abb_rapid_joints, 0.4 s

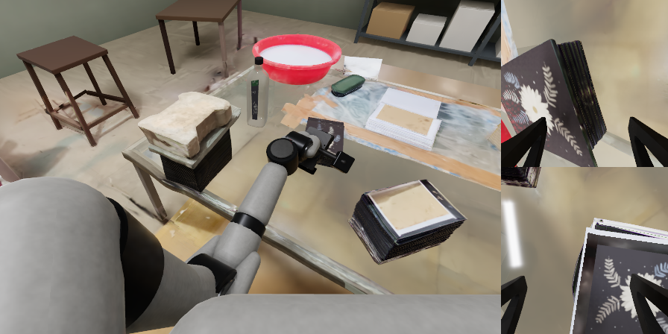R joints -9 136 -64 -110 73 -30 -37, 238 -522 140, 49 22 -84, 40 -92 -1, 88. L joints -3 -10 -28 -95 -93 -11 -67, 595 -128 66, 48 -38 -79, -62 49 -61, 69. Torso joints 241. Base. Camera 65 60 561, 70 0 -71, 0 -100 0
T_ROB_R: MoveAbsJ [-8.7,135.8,-63.9,-109.9,73.2,-30.4,-36.7], vmax, fine, tool0;
T_ROB_R: g_MoveTo 87.6;
T_ROB_L: MoveAbsJ [-2.7,-10.3,-27.8,-95.5,-92.7,-11.0,-67.1], vmax, fine, tool0;
T_ROB_L: g_MoveTo 69.2;
Set_torso [241.2];
Set_base [0.0,0.0,0.0];

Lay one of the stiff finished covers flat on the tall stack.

T_ROB_R: g_MoveTo 89.2;
T_ROB_L: MoveAbsJ [0.1,-8.5,-28.1,-97.4,-93.2,-11.0,-56.4], vmax, fine, tool0;
T_ROB_L: g_MoveTo 54.6;
